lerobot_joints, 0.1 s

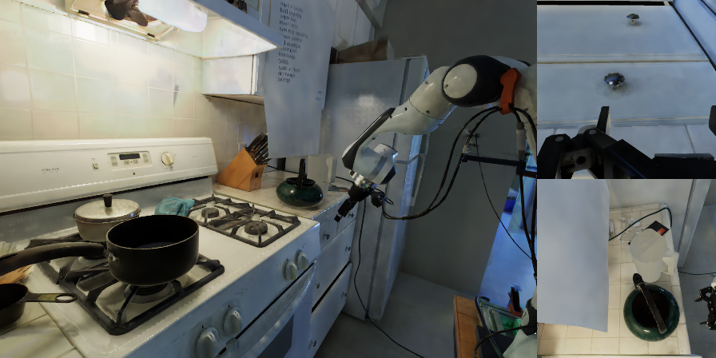R joints -27 28 -9 -114 49 154 -76, 556 -371 171, 41 4 -91, -1 100 4, 88. Camera 259 671 544, 53 -82 -22, -83 -55 8
{"j1.pos": -27.2, "j2.pos": 28.2, "j3.pos": -8.6, "j4.pos": -114.5, "j5.pos": 49.1, "j6.pos": 153.7, "j7.pos": -76.3, "grip.pos": 100}

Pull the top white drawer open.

{"j1.pos": -29.1, "j2.pos": 33.3, "j3.pos": -7.9, "j4.pos": -109.6, "j5.pos": 52.1, "j6.pos": 156.0, "j7.pos": -79.8, "grip.pos": 100}
